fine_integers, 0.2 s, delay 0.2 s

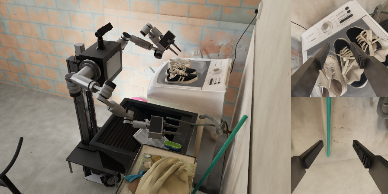R 660 -323 191, 96 24 -11, -25 97 -3, 56. L 473 378 368, 79 1 -62, -28 -89 -37, 40. Camera 870 -1474 1223, -28 78 -56, 94 34 0
65958,-32297,19095,-2304,16656,1661,5593,47349,37834,36834,-25655,6241,-12466,4017

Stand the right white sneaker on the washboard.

66592,-33591,21194,-2302,16753,1608,5636,47340,37834,36811,-25661,6256,-12440,4002
